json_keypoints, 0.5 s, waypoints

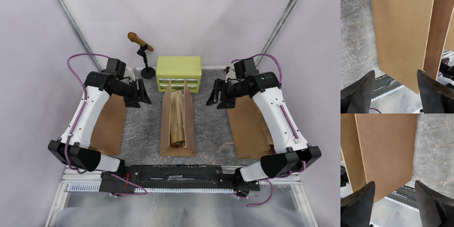R 294 -144 264, 32 48 -82, 6 -87 -49, 60. L 281 179 263, 36 -44 -82, 5 -87 49, 60. Camera -98 6 853, 49 7 -87, 8 -100 -3
{"right": {"points": [255.8, -201.5, 361.6, 292.2, -109.5, 282.9, 296.6, -178.8, 244.1]}, "left": {"points": [238.2, 231.5, 361.6, 283.3, 144.1, 282.2, 279.5, 213.6, 243.4]}}

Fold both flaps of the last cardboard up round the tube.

{"done": true}
